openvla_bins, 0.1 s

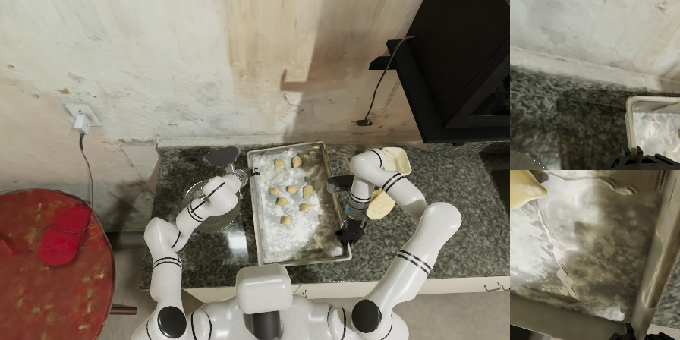R 297 244 968, -1 82 57, 98 -12 19, 8. L -17 1 1066, 22 -16 96, 95 -18 -25, 8. Camera 1071, -1 -49 -87

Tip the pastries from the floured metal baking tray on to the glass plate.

121 121 126 134 131 127 0 121 120 123 134 130 127 0
